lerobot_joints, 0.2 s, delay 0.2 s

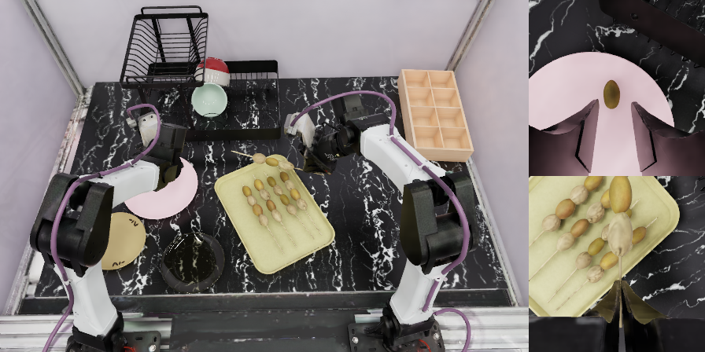R joints 12 104 79 -40 -37 -52, 382 -138 131, 21 66 -72, 96 -29 1, 2. L joints -19 110 65 -4 -35 -34, 455 236 64, 70 36 -61, 47 -88 2, 33. Camera -151 -25 956, 53 -1 -85, -4 -100 -1
{"right_j1.pos": 12.0, "right_j2.pos": 104.2, "right_j3.pos": 79.2, "right_j4.pos": -39.7, "right_j5.pos": -36.8, "right_j6.pos": -52.0, "right_grip.pos": 2, "left_j1.pos": -19.3, "left_j2.pos": 110.5, "left_j3.pos": 65.4, "left_j4.pos": -3.8, "left_j5.pos": -34.7, "left_j6.pos": -34.0, "left_grip.pos": 38}

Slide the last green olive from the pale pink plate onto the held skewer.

{"right_j1.pos": 12.0, "right_j2.pos": 104.2, "right_j3.pos": 79.2, "right_j4.pos": -39.7, "right_j5.pos": -36.8, "right_j6.pos": -52.0, "right_grip.pos": 0, "left_j1.pos": -19.3, "left_j2.pos": 110.8, "left_j3.pos": 64.8, "left_j4.pos": -3.0, "left_j5.pos": -35.3, "left_j6.pos": -33.8, "left_grip.pos": 38}
